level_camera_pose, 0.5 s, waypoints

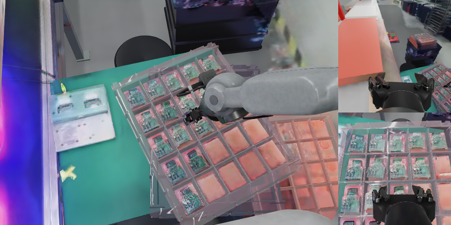R 87 906 433, -15 95 27, 89 1 46, 74. L -382 449 238, 7 59 81, 100 -4 -6, 89. Camera 987, 0 90 44, 100 0 0
R522726358485595527589501546074 L405612309507559581600496494089

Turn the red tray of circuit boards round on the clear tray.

R523727358495595530599501513032
